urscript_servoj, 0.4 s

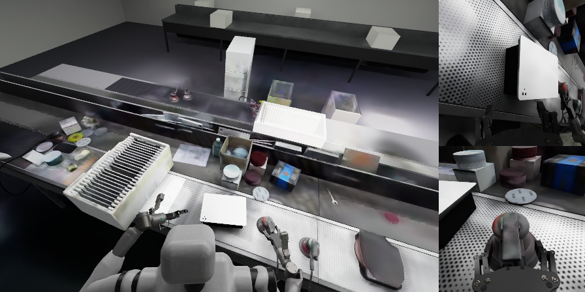R joints -43 28 21 -92 33 -15 26, 337 -425 61, 96 16 -25, 16 -99 0, 72. L joints -1 48 9 -122 -131 40 48, 390 124 174, 45 -62 -64, 5 -70 71, 72. Camera -123 -56 1286, 70 -4 -72, -2 -100 3
servoj([-0.7506, 0.4888, 0.3636, -1.6061, 0.5768, -0.2684, 0.4544]) # right
rq_move(3) # right
servoj([-0.0088, 0.8435, 0.1642, -2.1324, -2.2850, 0.6925, 0.8313]) # left
rq_move(0) # left

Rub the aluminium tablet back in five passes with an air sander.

servoj([-0.8009, 0.4902, 0.4000, -1.6684, 0.5957, -0.2445, 0.4541]) # right
rq_move(1) # right
